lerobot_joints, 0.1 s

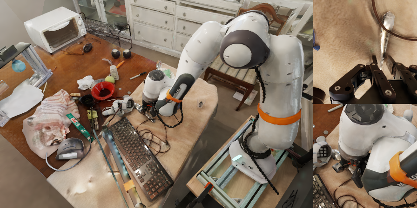R joints 16 28 4 -133 -15 173 32, 528 212 22, 20 8 -98, -2 100 7, 23. Camera 37 560 888, 45 -40 -80, -66 -75 0
{"j1.pos": 15.8, "j2.pos": 27.5, "j3.pos": 3.7, "j4.pos": -132.7, "j5.pos": -15.1, "j6.pos": 172.7, "j7.pos": 32.4, "grip.pos": 27}

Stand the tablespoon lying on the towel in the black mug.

{"j1.pos": 15.0, "j2.pos": 27.6, "j3.pos": 4.6, "j4.pos": -132.4, "j5.pos": -14.8, "j6.pos": 171.8, "j7.pos": 31.7, "grip.pos": 0}
